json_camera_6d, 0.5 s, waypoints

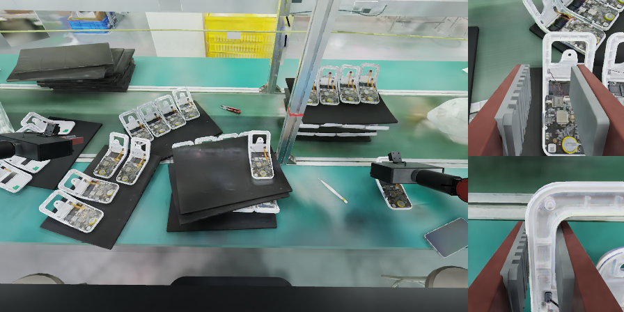R 482 32 743, -1 -13 99, 100 0 1, 12. L -500 -51 702, 23 -20 95, 96 20 -20, 21. Base. Head 0 52. Camera 697, 1 -62 -79
{"right": {"position": [0.482, 0.032, 0.743], "rotation": [-0.001, -0.991, -0.131, 1.000, -0.002, 0.006], "gripper": 0.012}, "left": {"position": [-0.500, -0.051, 0.702], "rotation": [0.150, -0.960, -0.235, 0.961, 0.198, -0.195], "gripper": 0.021}, "base": [0.000, 0.000, 0.000], "head": [0.000, 0.899]}

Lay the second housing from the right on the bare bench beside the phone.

{"right": {"position": [0.516, 0.067, 0.783], "rotation": [0.004, -0.992, -0.125, 1.000, 0.004, 0.000], "gripper": 0.000}, "left": {"position": [-0.500, -0.051, 0.702], "rotation": [0.150, -0.960, -0.235, 0.961, 0.198, -0.195], "gripper": 0.021}, "base": [0.000, 0.000, -0.001], "head": [0.000, 0.899]}
